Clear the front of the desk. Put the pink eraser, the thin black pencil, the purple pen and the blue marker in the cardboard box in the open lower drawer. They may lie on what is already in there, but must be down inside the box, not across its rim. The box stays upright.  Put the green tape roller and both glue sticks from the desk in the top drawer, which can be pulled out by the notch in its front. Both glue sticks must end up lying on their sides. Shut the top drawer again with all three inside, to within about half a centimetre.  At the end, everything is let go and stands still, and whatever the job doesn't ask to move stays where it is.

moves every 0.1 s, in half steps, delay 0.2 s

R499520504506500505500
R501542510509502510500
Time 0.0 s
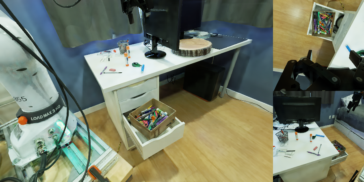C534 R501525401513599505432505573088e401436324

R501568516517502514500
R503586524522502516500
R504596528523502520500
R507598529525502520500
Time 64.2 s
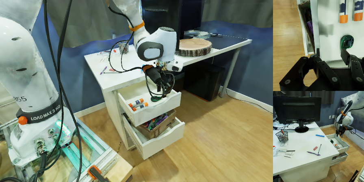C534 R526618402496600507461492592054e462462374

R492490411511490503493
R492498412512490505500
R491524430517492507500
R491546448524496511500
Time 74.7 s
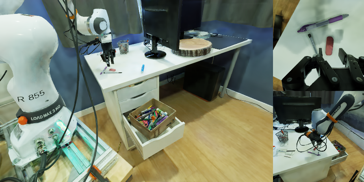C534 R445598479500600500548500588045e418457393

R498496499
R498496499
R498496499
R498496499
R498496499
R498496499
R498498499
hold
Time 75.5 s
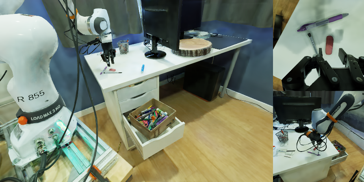C534 R445598479500600500548500588045e418457393

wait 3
R501516502500502500500
R500532508500506500500
R501548510499506498500
R502562514499506498500
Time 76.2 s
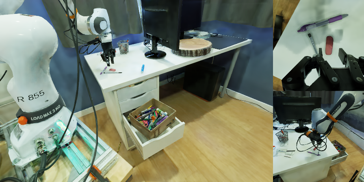C534 R444597479500600500548500588045e418457393

R503564518
R507560523
R508552525506504498500
R508544525506504498500
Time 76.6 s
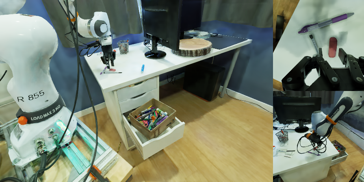C534 R444603477500600498549502587045e419459395

R505536524506504500500
R503530524506502500500
R503526524506502500500
R503524524506502500500
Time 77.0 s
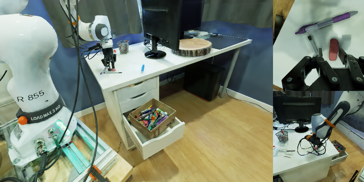C534 R444607478500600498550502587045e419461397

R503524522506502500500
R504522522506502500500
R504520522506502500460
R504520520506502500460
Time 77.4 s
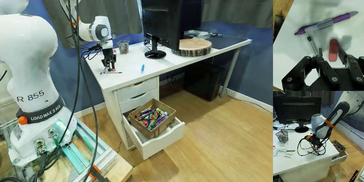C534 R444607478500600498550502587045e419462398

R502520520506502500460
R503518516504502499469
R502514512502500499478
R501512510502500499481
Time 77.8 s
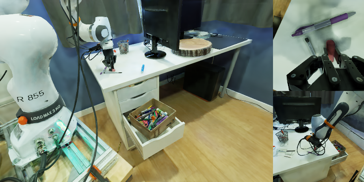C534 R444608479500600500551500586021e419462398

R501500510502498499481
R501488510502498499481
R501470510
R502452508
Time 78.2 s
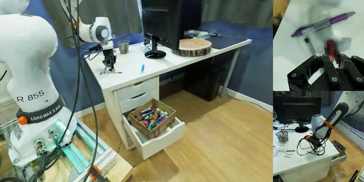C534 R444608479500600500551500586020e419462398

R501448502
R500446492
R497454484
R496462480
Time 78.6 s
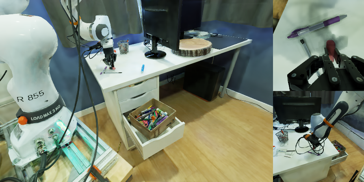C534 R445606483500600502551498586020e419462398

R497470478494498500490
R497474476494498500490
R497476476494498500490
R497476476494498500490
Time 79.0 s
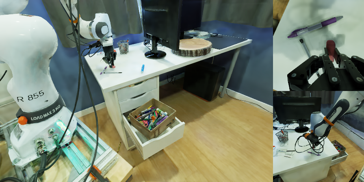C534 R445603483500600503551498586020e419461397

R496478480
R497482484
R500490485
R501498489
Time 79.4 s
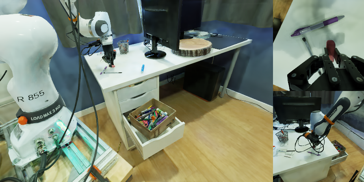C534 R445601482499600501551500586020e419460396

R502502493
R503504497
R502504501
R501502504
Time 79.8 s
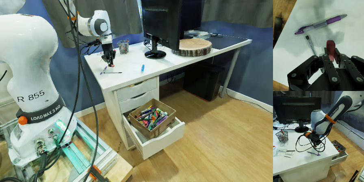C534 R444600480499600500550500586020e418458394

R502502506
R502502506
R502502506
R502502506
R502502506
R502502506
R502502506
R513502488502496499490
R525502472502490499490
R540502446500484500490
R550500424500478500490
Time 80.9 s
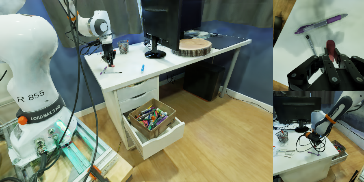C534 R445600480500600500550500587020e419458394

R553494413500476500490
R552490409501474502490
R547488408501472502490
R544488409501472502490
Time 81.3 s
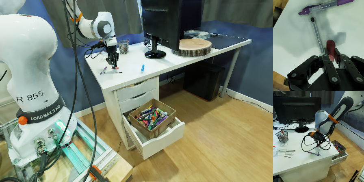C534 R453602471501600499541500591020e422456392

R542488410502472501490
R540488411502472501490
R540490411503472503490
R540490411501472504490
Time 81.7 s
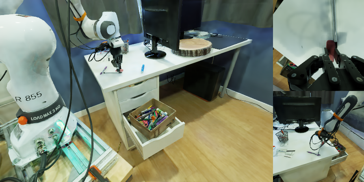C534 R462602459501600499529500596020e426453387

R540490413501472502490
R541490414502472501490
R541490416502472501490
R541490414502472501490
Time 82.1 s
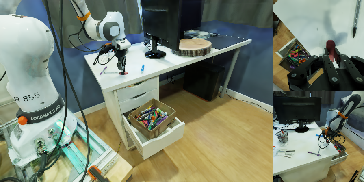C534 R471601447501600499516501599020e430450382

R541492416502472501490
R541494416502472501490
R541502416502472501490
R540508419502470501490
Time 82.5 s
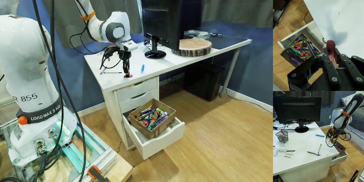C534 R479601435500600499503501600020e434448377

R539518421502470501490
R537526424502470501490
R537538428502470501490
R536548433501470502490
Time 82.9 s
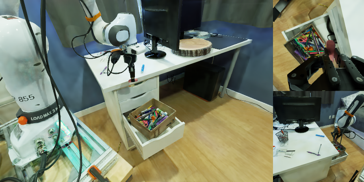C534 R486603423500600500489500599020e438447373

R534564440500472500490
R533576444500472500490
R529586450501472502490
R527592452501472502490
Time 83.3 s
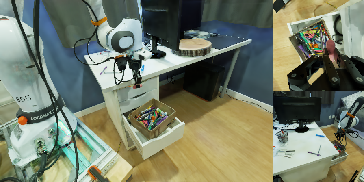C534 R493608412500600500475500597020e444449372

R528594456501472502490
R532596461500474500490
R533596465502474499490
R534598467502474501490
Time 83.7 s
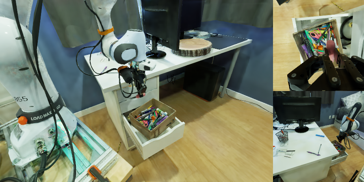C534 R496619404500600499462500592020e454455374

R536600466502472501490
R538600466502474501490
R536602466502474501490
R534602469502474499490
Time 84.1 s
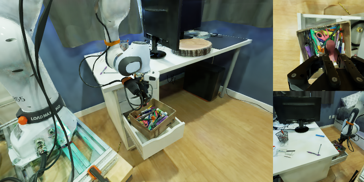C534 R500631397500600499450500587020e464464375

R530606474502476499490
R525606480502478499490
R520584490502484499490
R517578495502490499490
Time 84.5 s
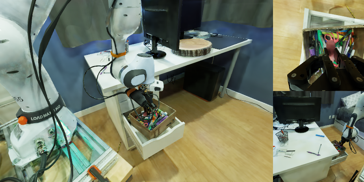C534 R504643391500600500440500580020e473475374

R516570497
R514564498
R514560498
R512554498
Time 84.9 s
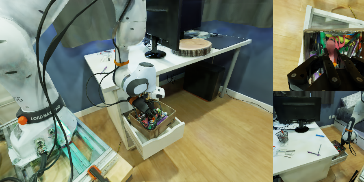C534 R505653390499600500436500577020e478484375

R512546498
R510540499
R510538499
R510536497
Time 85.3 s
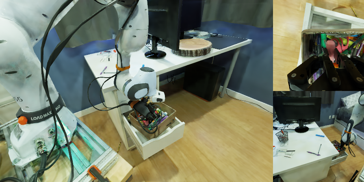C534 R505658390499600500436500577020e480490376

R508536498
R508530498
R508524498502498499517
R508520498502498499517
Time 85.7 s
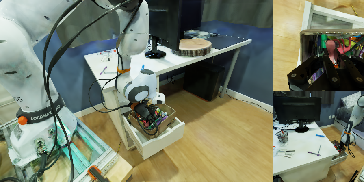C534 R505662390499600500436500577020e481493376

R508516498502498499517
R508514498500500500508
R505514496
R503514497
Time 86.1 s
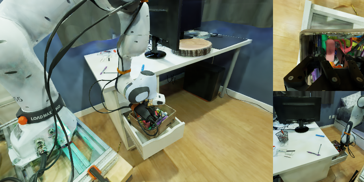C534 R506663390499600500436500577036e481494376

R501510498
R502506499
hold
hold
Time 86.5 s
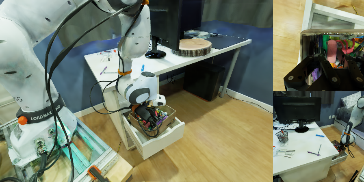C534 R506664389499600500436500577036e482496376

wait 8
R498476499
R498454499
R497410505500498500500
R494372508500496500500
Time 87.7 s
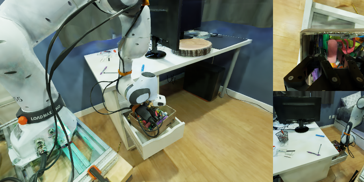C534 R507664390499600500436500577036e482495376

R488344522498486501500
R481328533497478503500
R475324543495474506500
R472326546495472506500
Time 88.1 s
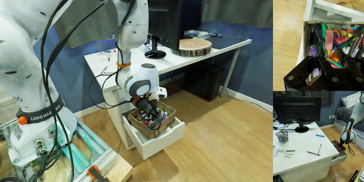C534 R509651394502600502433500574036e478484375

R472330544495470504500
R473334542495470504500
R474342544495468504506
R475350549494468502506
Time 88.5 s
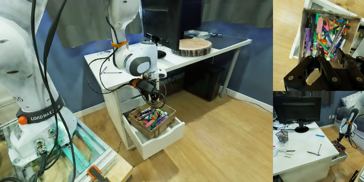C534 R509628404501600502424499565036e467465371

R478374551494470502505
R478396553494472502500
R481422556494476502500
R488440562494476502500
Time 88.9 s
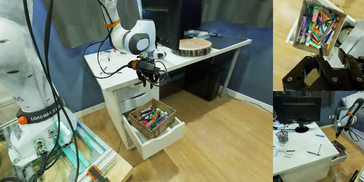C534 R508608414500600502415499552042e456453367

R492458571494478502500
R497468578494478502500
R500480582494478500500
R501490585494480500500
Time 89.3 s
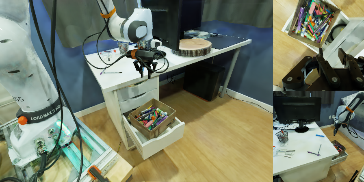C534 R505598425500600502409499542042e451449366

R502502589494480502500
R503510591494480502500
R506516594494480502500
R508516594494482502500
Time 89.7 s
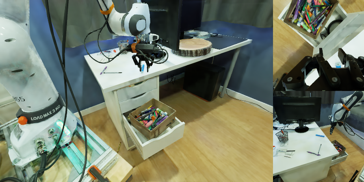C534 R504595438500600502405500533042e450451370

R508516596494482502505
R509516591494482502505
R510514568494486500500
R510514560494488500500
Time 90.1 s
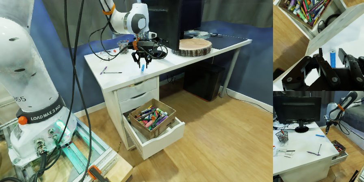C534 R504595452500600502403499524046e453455375

R509512552494488500500
R509510550494490500500
R507508544494490500500
R507508531496492499500
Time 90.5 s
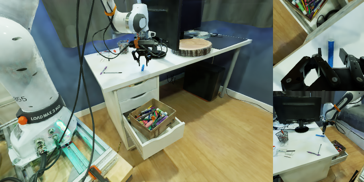C534 R504596461500600502402499518048e454460380

R506508525496494499500
R506508521494494500500
R504508522494494500500
R504508522494494500500
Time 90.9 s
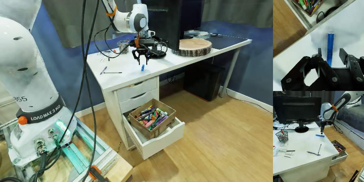C534 R504596466500600502401499515048e455462382

R504508522494494500500
R504508522494494500500
R505506517494496500500
R503506511496498499500
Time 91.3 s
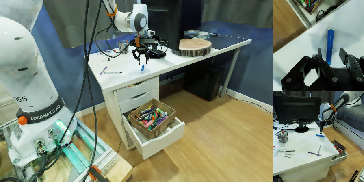C534 R504597469499600502401499513048e456464383

R504506507
R503506503
R505504503
R505504503
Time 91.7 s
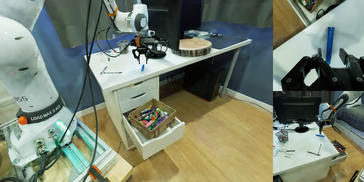C534 R504597470499600502401499512048e456465384

R502504501
R502504501
hold
hold
hold
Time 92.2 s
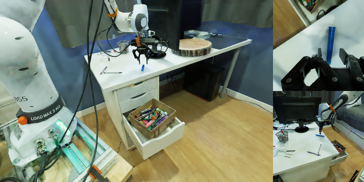C534 R504597471499600500401499511048e456466385

hold
hold
hold
R495514504500502500500
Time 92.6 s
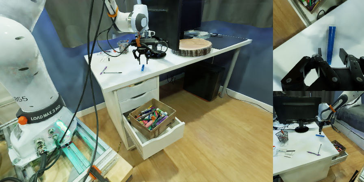C534 R505597471499600500401499511048e456466385

R492530509500506500500
R493546511
R496556514
R502552514
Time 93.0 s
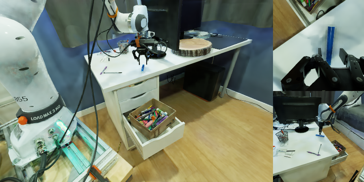C534 R504599471499600499401499513048e457467386

R506546513
R508534512
R510524512
R507518510
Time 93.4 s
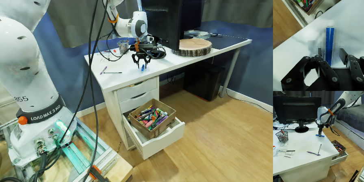C534 R502606471498600498401499514048e458471388

R507514510
R507512510
R507510510
R507506508503502497460
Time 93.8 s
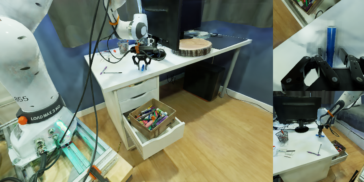C534 R503609471498600498401498514048e458472389

R505504509503502497460
R504504507503500497460
R502506506504500499466
R501506504504500499476
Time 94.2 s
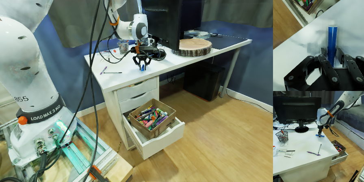C534 R503609472499600498401499515030e458473390

R499508502504500499481
R498496501502500499481
R498484499502500499481
R497466497
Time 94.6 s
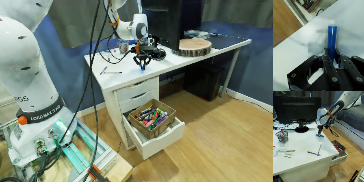C534 R504609473500600499401500515020e458473390

R497448497
R496440495
R496436493
R490446488
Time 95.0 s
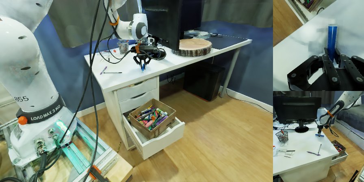C534 R504608474500600500401500515020e458473390

R487458483
R483468480495500506490
R481472479495500506490
R481472479495500506490
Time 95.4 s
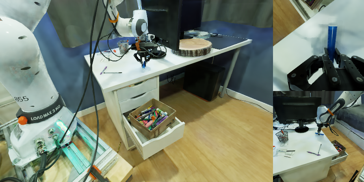C534 R506604475502600502401502515020e457471389

R485474484
R488478487
R493488492
R498498494
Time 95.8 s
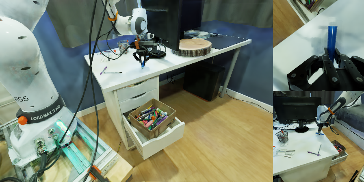C534 R504601473501600500401501515020e456469388

R502504499
R502506501
R502506506
R502506508
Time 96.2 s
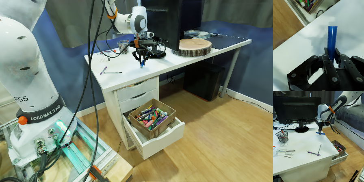C534 R503600472500600499401500515020e456467387

R502504508
R502504508
R504504507
R504506507
R504506505
R504504484502506499490
R505504463502510499490
R507502435502516499490
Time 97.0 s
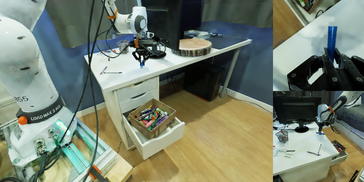C534 R503600472499600499401499515020e456467386

R504500411501520498490
R502492395501524496490
R497484388499526496490
R492478385499526496490
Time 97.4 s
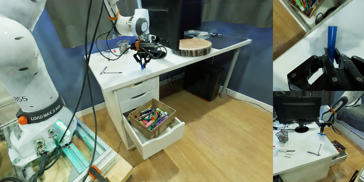C534 R505603465498600500402498520020e457466384

R492476383501528496490
R490480384501528496490
R490486384501528496490
R489498386501530496490
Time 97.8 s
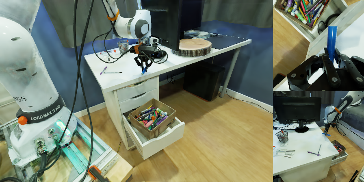C534 R506603450498600499405498532020e456460379

R490508390501530496490
R490522399501532496490
R491534407501532496490
R490548419501532498490
